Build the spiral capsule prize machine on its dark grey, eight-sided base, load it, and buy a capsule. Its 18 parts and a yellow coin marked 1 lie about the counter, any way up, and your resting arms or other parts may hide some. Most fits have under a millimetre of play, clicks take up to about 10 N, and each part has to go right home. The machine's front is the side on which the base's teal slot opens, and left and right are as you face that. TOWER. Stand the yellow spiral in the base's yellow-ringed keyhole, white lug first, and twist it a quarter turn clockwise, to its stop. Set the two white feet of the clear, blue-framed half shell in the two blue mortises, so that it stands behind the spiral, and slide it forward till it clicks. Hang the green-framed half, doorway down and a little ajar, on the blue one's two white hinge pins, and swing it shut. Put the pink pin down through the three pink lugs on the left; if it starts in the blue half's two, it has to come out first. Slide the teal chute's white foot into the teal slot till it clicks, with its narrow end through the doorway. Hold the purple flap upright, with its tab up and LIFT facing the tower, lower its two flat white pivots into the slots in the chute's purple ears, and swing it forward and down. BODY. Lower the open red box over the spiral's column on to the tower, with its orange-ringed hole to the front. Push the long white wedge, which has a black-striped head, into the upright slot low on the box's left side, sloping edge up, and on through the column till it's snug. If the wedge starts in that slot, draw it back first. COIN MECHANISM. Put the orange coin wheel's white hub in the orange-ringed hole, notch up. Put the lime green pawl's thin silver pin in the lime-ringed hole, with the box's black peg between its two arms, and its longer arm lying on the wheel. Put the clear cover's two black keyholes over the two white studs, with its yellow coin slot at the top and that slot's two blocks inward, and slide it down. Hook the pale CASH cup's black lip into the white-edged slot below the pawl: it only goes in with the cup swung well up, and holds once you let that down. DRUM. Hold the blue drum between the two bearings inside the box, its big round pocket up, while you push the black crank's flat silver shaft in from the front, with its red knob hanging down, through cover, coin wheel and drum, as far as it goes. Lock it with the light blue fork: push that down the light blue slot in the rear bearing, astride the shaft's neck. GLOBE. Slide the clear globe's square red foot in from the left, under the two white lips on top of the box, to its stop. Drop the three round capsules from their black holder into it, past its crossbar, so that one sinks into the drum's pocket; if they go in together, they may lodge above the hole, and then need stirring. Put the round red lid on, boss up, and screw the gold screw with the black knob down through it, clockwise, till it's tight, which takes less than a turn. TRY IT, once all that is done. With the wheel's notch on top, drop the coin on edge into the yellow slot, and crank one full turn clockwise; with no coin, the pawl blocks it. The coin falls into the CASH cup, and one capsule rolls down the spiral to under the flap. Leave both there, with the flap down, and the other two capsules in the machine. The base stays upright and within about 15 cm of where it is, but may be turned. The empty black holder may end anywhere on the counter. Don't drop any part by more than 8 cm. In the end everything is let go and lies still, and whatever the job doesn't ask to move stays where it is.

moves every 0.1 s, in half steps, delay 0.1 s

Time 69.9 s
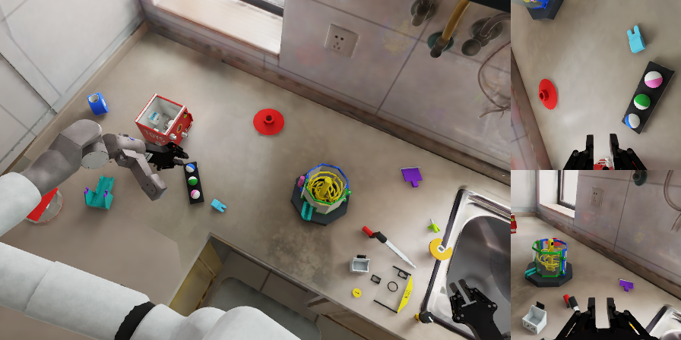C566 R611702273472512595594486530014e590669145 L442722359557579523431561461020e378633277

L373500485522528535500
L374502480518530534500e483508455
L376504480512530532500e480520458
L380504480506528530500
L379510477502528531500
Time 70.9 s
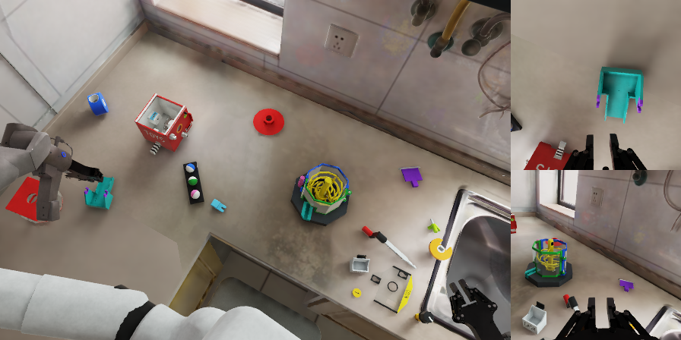C566 R611702273472512595594486530014e590669145 L381731346513599508401512512020e376634269

L431554464483510526500
L462544473489506516500
L484532482494502508500
L492516490
L499506496e506492506
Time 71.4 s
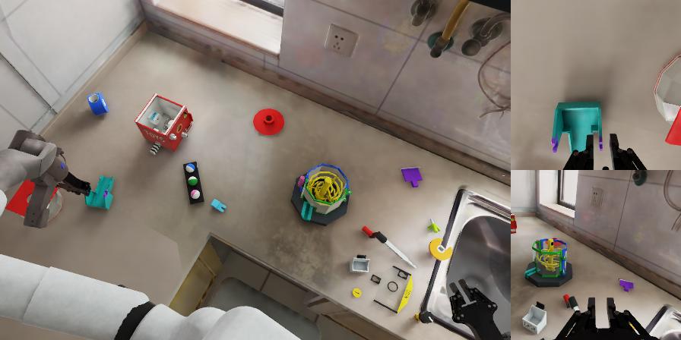C566 R611702273472512595594486530014e590669145 L372740340500600500401500516020e378632274

Le506492504
L496498499
L497498499
hold
hold
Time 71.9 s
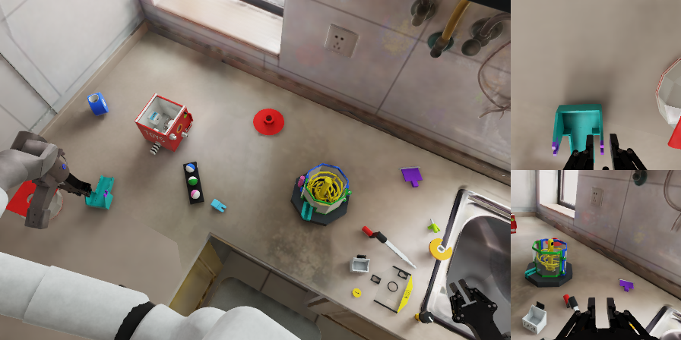C566 R611702273472512595594486530014e590669145 L372741340500600500401500516020e378632275

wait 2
L498518501
L498536501
L501544497
L501540497
L499536498
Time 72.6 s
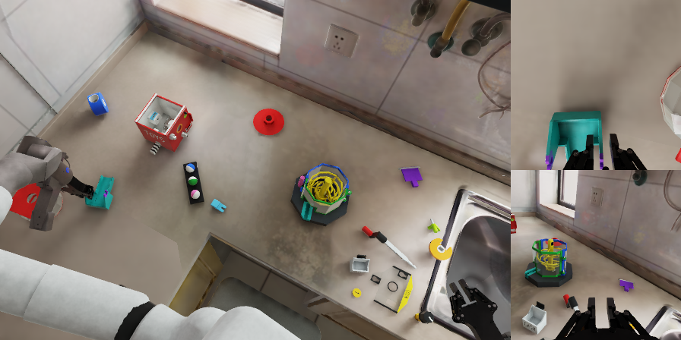C566 R611702273472512595594486530014e590669145 L371747340500600500401500516020e378634276

L500534500
L500520500e504502513
L502508499e505496509
L497500499501500502481
L500500500500500500481
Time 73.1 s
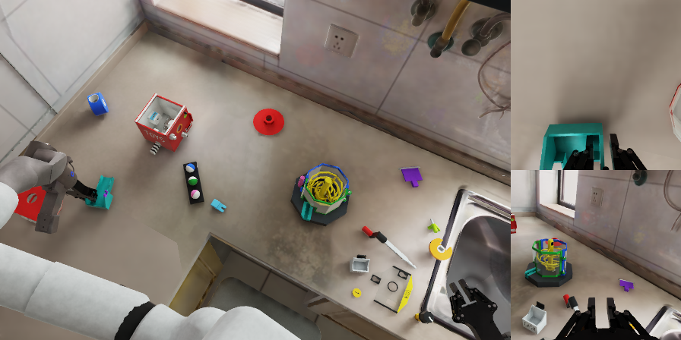C566 R611702273472512595594486530014e590669145 L371752340500600500401500516015e378636279

L500500500500500500490
hold
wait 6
L500494500
L500488500
L498470501
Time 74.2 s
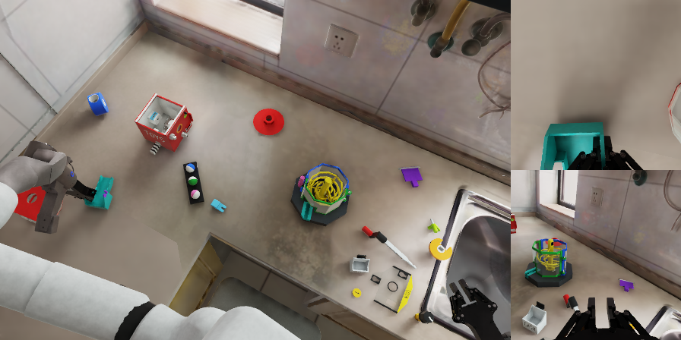C566 R611702273472512595594486530014e590669145 L371751340499600500401499516004e378636278

L499456503
L507440508503500495497
L516432510505500490497
L557440515510498478497
L596452517514496466497e505476475
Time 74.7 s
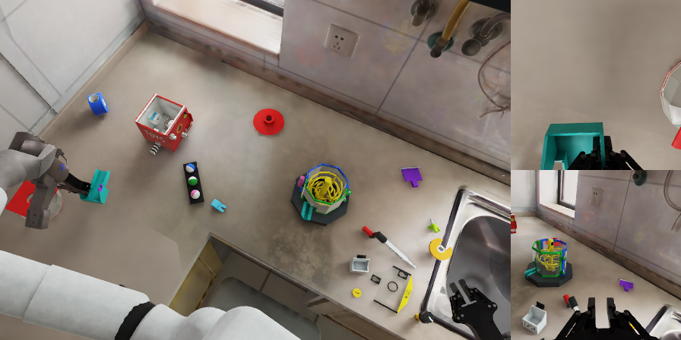C566 R611702273472512595594486530014e590669145 L374739341505600502401505515004e379630275

L623470515513496462497e502486480
L618482508508496468497
L625494501505498471497
L625496501506498473497
L628500498505498475497
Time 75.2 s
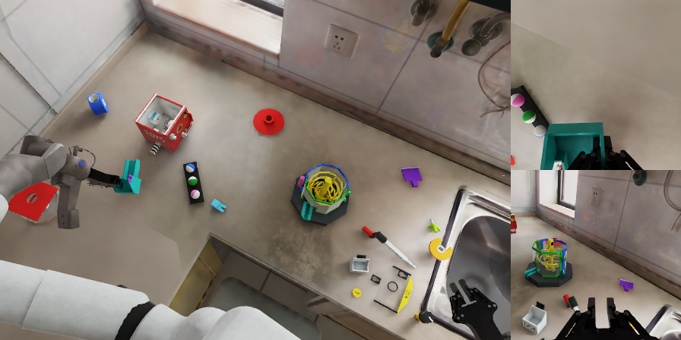C566 R611702273472512595594486530014e590669145 L407733344536593512407534512004e379629271

L628502494503498478497
L629502489499500479497
L628502487499502479497
L630502485498502482497
L630504480497502484497
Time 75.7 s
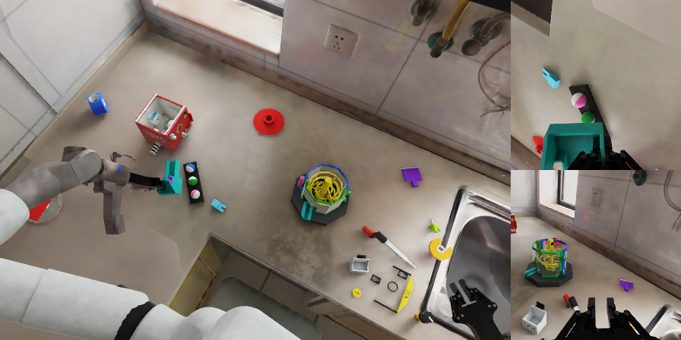C566 R611702273472512595594486530014e590669145 L435734342550586513413549511004e377633273

L629504477496504487497
L628504473494504489497
L627504469495506491497
L627504465493508492497
L625504459492508494497
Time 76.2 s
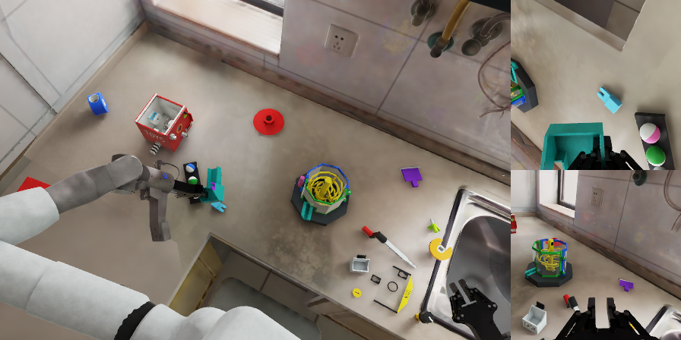C566 R611702273472512595594486530014e590669145 L469737335557582507418556510004e377648284

L627502456492508496497
L625500451494510500497
L626500448494512502497
L625498444494514506497
L623498439493514511497
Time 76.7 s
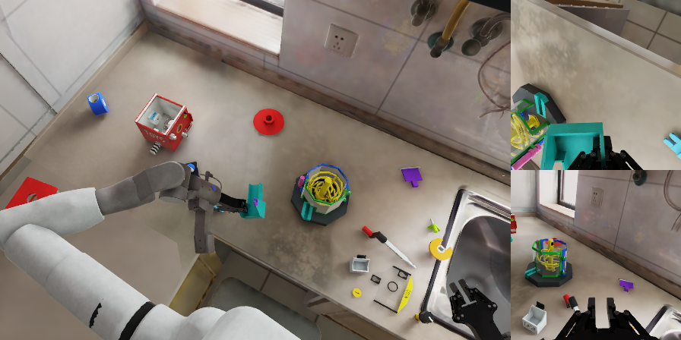C566 R611702273472512595594486530014e590669145 L495739325553585499416553512004e385672297

L619498434495514518497e637628571
L615502428498516526497e661586580
L607504434504518539497
L587510444510518551497
L548518484518514555497e679326597
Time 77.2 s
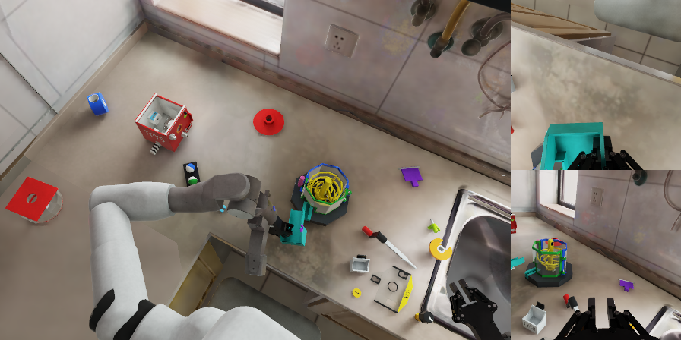C566 R611702273472512595594486530014e590669145 L521742307531594489408533520004e417689316

L521524514522510554497e666332557
L503520541521504537497
L495512542515500520497
L494508519505500509497e517474501
L500502506e506484500
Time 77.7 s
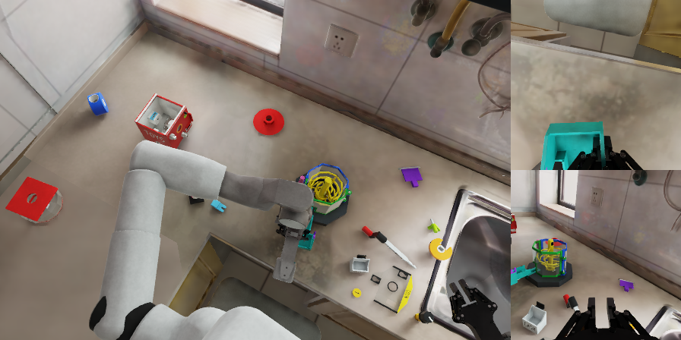C566 R611702273472512595594486530014e590669145 L524746309499600499404499527004e445664327

L503500503
L503500501
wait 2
L503500503501498497497
L502502506
L500504506500496500497e506470500
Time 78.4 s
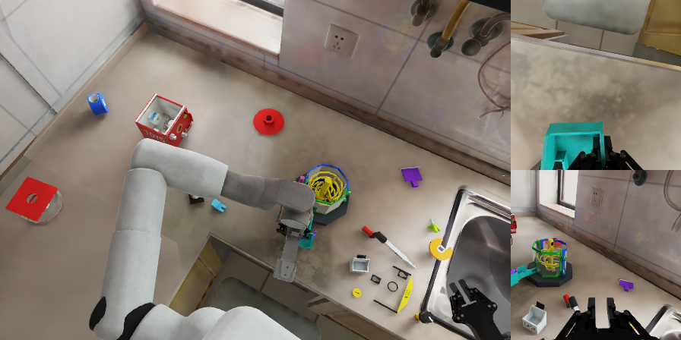C566 R611702273472512595594486530014e590669145 L524746310500600500404500527004e446662327

L502504508e512460498
L502500512
L501500508
L501502504500496500497e510470497
L504504505e513460496
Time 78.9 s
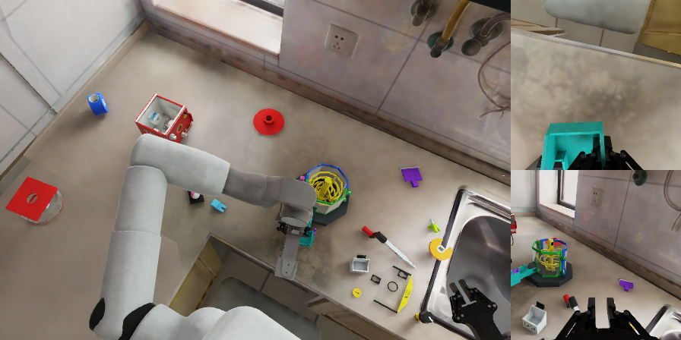C566 R611702273472512595594486530014e590669145 L525747311500600499403500525004e447657327

L502502512
L501502508
L502502506500498500497
L502500506e513464494
Le516456491
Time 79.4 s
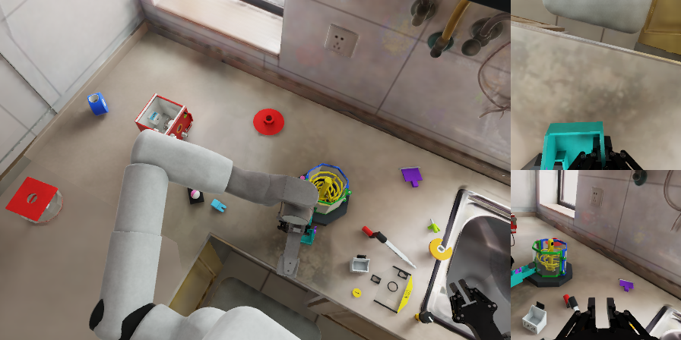C566 R611702273472512595594486530014e590669145 L525748312500600499403500523004e449653326

L499500509
L501500508
L502500506
L502500506e510476492
L504500505e514470491
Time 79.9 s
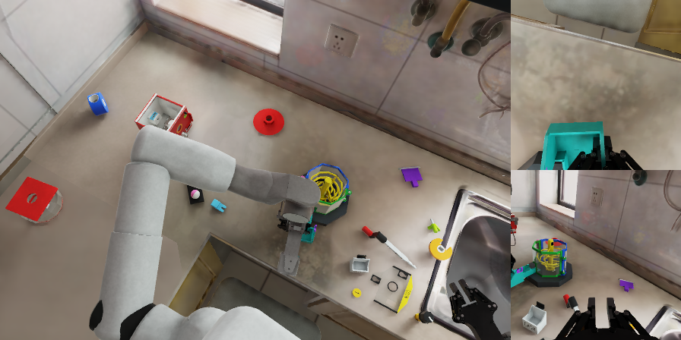C566 R611702273472512595594486530014e590669145 L525748313500600499403500523004e451647325

L501500508
L500500506
L502500506500502500497
L502500506
L502500506502502499497e508482493
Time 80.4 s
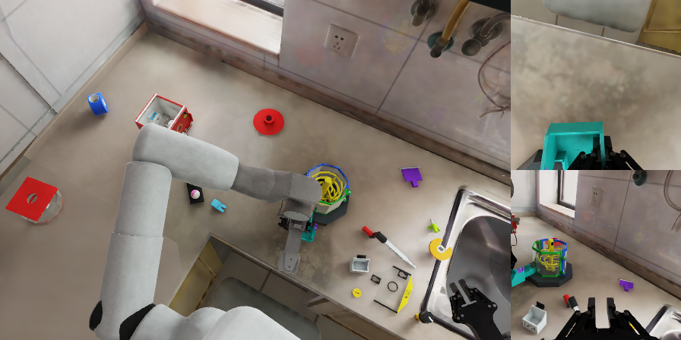C566 R611702273472512595594486530014e590669145 L526748315499600499403500524004e453644324

L500500506502504499497e508478493
L500498506
L500500506
L502500508500502500497
L502500508
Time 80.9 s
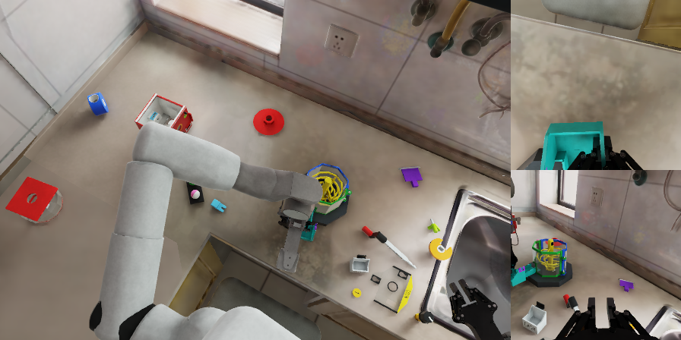C566 R611702273472512595594486530014e590669145 L526748315499600500403499526004e454641323

L502500506
L501500504
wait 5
L502500508
L503500516
L504500518
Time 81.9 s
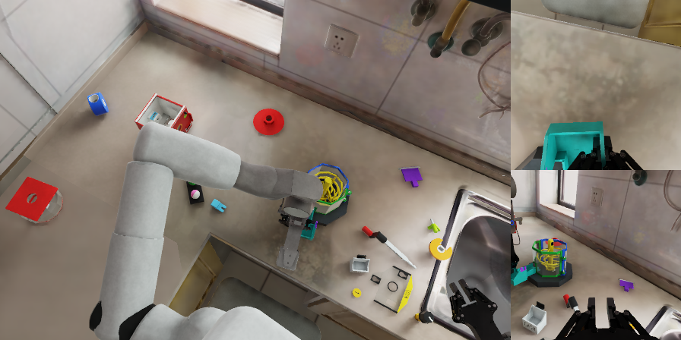C566 R611702273472512595594486530014e590669145 L526748317500600500404500527004e454642323

L504500518
L504500518
L504500518
L504500518
L504500518e510492497
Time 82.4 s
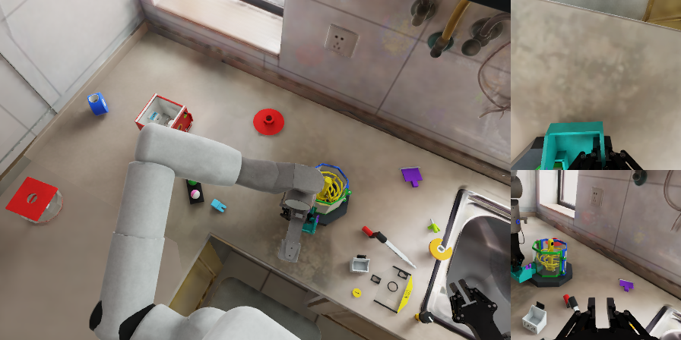C566 R611702273472512595594486530014e590669145 L527748321500600500404500526004e455642324

L503500516e509492495
L502500512
L501500508
L501500508
L501500508
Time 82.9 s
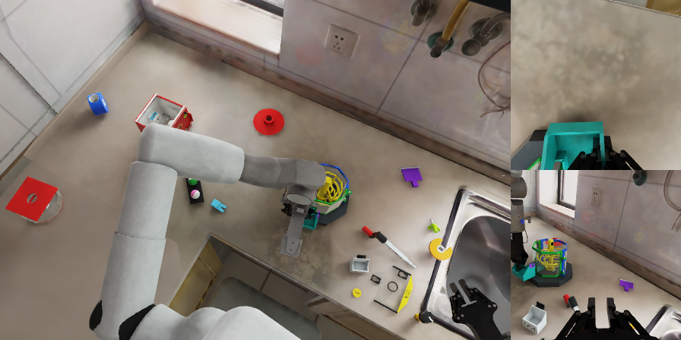C566 R611702273472512595594486530014e590669145 L528748324500600500404500527004e456642323

L501500508
L501500510
L501500510
L501500508
L501500508
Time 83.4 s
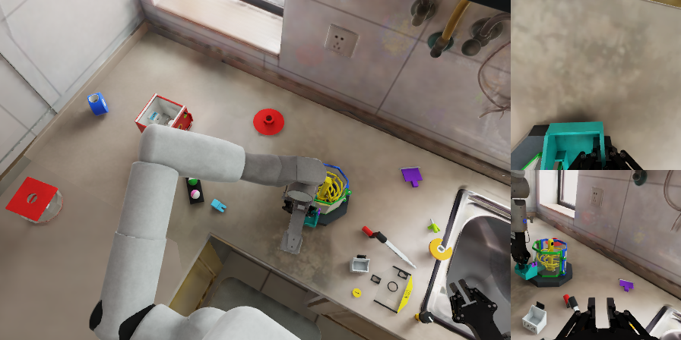C566 R611702273472512595594486530014e590669145 L529748326500600500404500527004e457642323

L501498508
L501498510502498499497
L502496512
L501496515
L502494518504496499497
L502494520506496498497
L502494520506496498497
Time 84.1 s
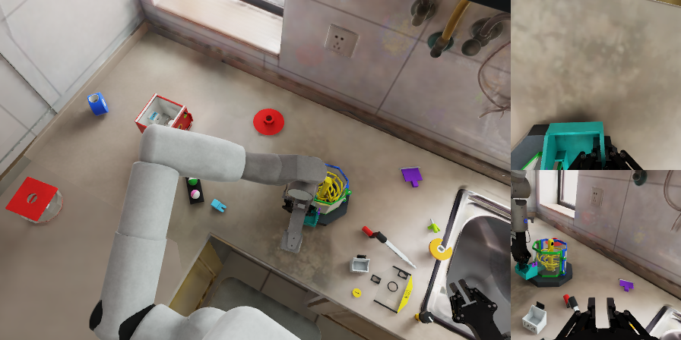C566 R611702273472512595594486530014e590669145 L529748326500600500404500527004e457642323

L502494518
L502494518
L502494518
L502494518
L502494518
L502494518
L502494518
L504496513502496499497
L508496506502494499497
L510498499502490499497
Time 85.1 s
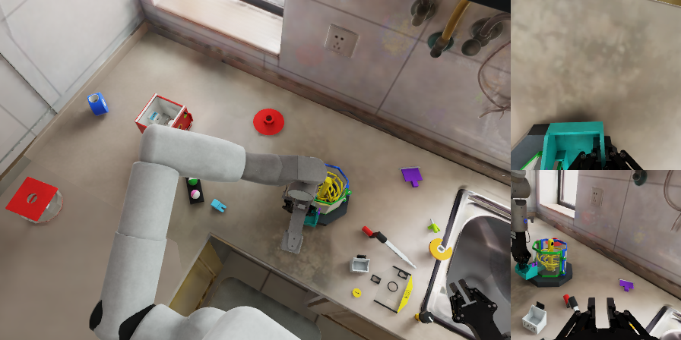C566 R611702273472512595594486530014e590669145 L529748326499600500403499526004e457642323

L513500494499490498497
L518500492499490498497
L525500487499488498497
L530500484501486496496
L500500500500500500496
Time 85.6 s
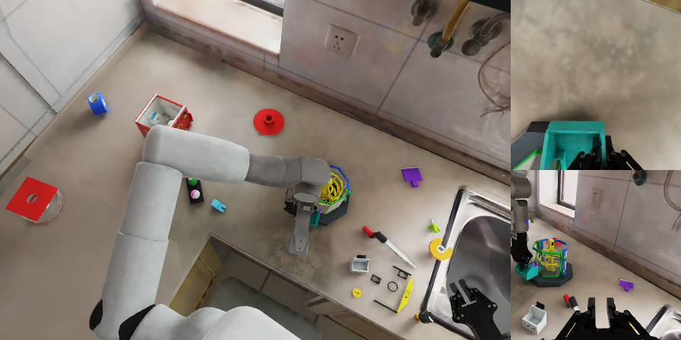C566 R611702273472512595594486530014e590669145 L529748326497600501402497518005e459642323

L500500500500500500496
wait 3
L500500500500500500514
L500500500500500500512
L500500500500500500510
hold
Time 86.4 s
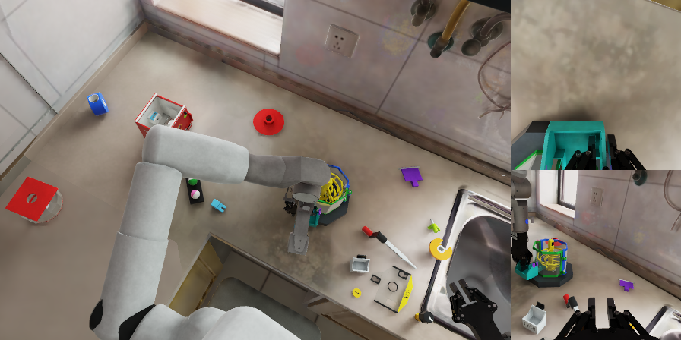C566 R611702273472512595594486530014e591669145 L529748326497600501402497519015e458642323

hold
hold
hold
R504508511496502501516 L499494498
R505514522492504501516 L500488500
R509532552485506501511 L500472500
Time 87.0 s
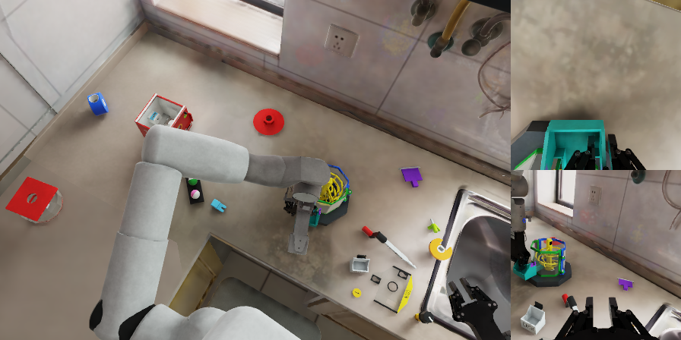C566 R612703274473514595595487529023e592669147 L529747326497600501402497519016e458641323

R512544576481508500500 L501458497
R512554595477506501500 L499440498495498497500
R517556602477508501500e574472598 L496428501490496495500e472458490
R518560606477508499500 L470418518475488483500e418468500
R515566604475506502500 L442414534462480475500
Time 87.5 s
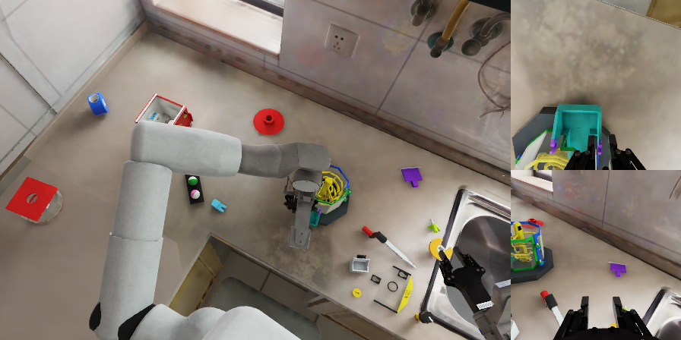C566 R617715295482530594597492522029e605664163 L528734325500600494401502517016e451637322

R517564604475506502500 L417428548458472468500
R520562605477508499500 L409442551458472463500
R518562606477508499500 L401456551462470462500
R515564604477508501500 L396462555467470463500
R515562604479508501500e501528624 L395466553470468461500
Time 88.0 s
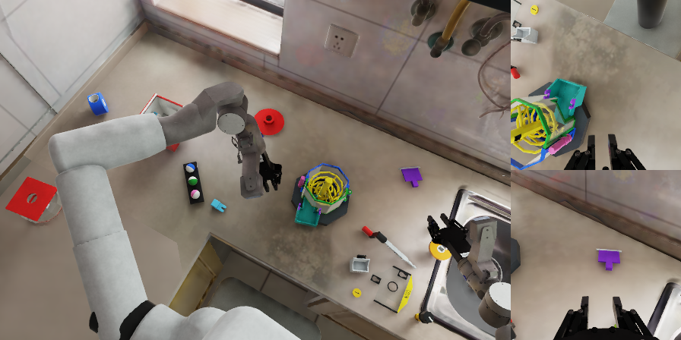C566 R623731321488549586599498514029e615662193 L508717336535587464406533489016e417642319

R513564603481506500500e489538621 L396468555475466462500
R506560590485506501500 L393468554481466462500
R500556576487504500500 L393468554487466460500
R498536551494502500500 L395466553492464463500
R498524532496502499500 L395468553496462463500
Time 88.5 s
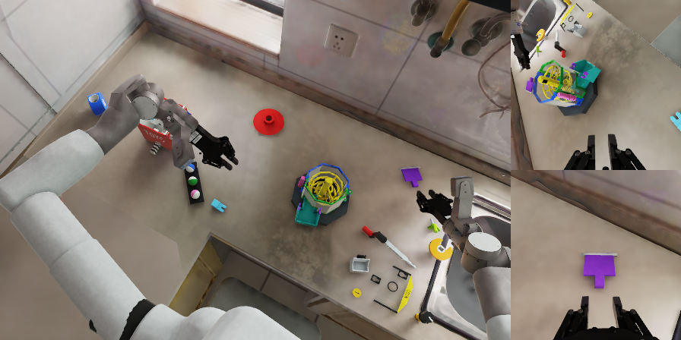C566 R626744343493561579600500509029e613668219 L482708349572561466431559458016e391653306

R500512513 L412468546502464468500
R498502507 L426470539506466473500
L457478523507478483500
L478486511505486490500
L494492502503494495500
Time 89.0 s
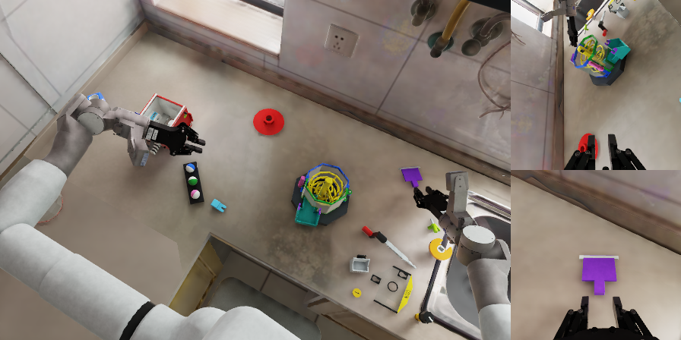C566 R626746345494562578600499509029e611669224 L464701359590542490459573445016e379661292

L498496501
hold
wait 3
R498514513
R498526526
R493530530
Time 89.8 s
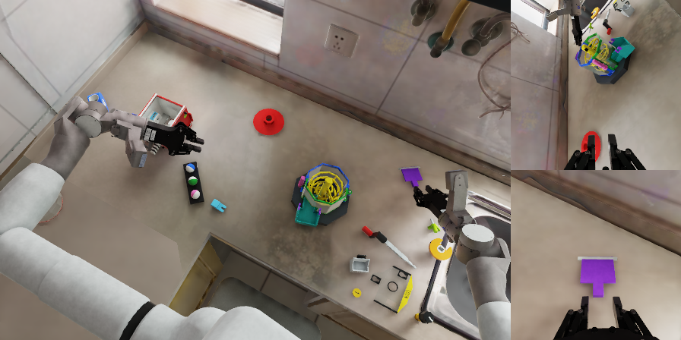C566 R626749348494562578600499508029e610671227 L464701359590542491461573445016e378662290

R497526528
R498522526
R497520524
R496512514
R497504505
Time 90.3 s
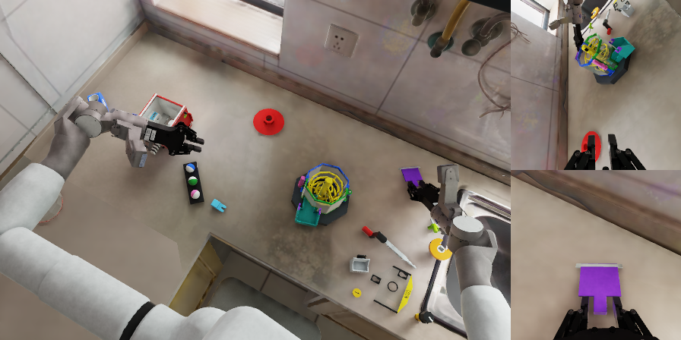C566 R625753354494562578600499508029e606675234 L464701359590542491461573445016e378662290

hold
hold
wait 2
R499502498503500501471
R500502500503500501471
R502502499500500500483
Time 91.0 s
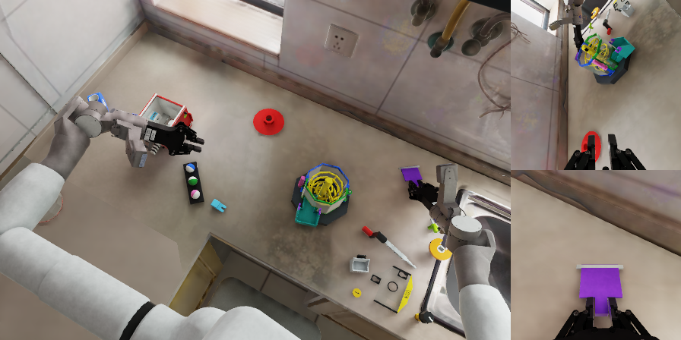C566 R625754354493561579600500509017e605676234 L464701359590542491461573445016e378662290

R502502499500500500486
R500500500500500500486
R500500500500500500486
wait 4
R500494500
R500488500
R500472500
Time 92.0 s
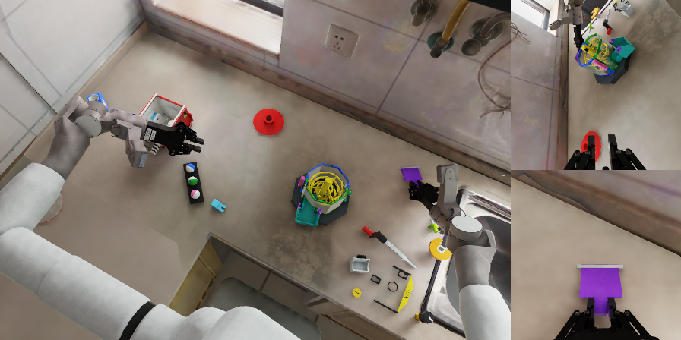C566 R625753354493561579600500509015e606675234 L464701359590542491461573445016e378662290

R501456504
R503436503503496497490
R501426502503492497490
R487412479503472489490
R474402458504454480490
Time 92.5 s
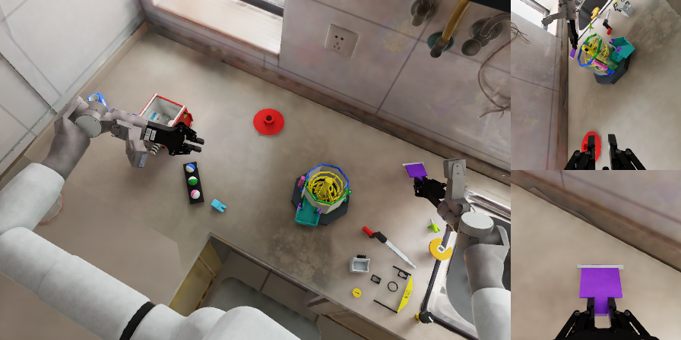C566 R624742352490562578599498515015e608669230 L464701359590542491461573445016e378662290

R467408445505450475490e526454439
R462420443504450473490e522464440
R448430445506448473490
R447436448505448471490
R443448447503448470490
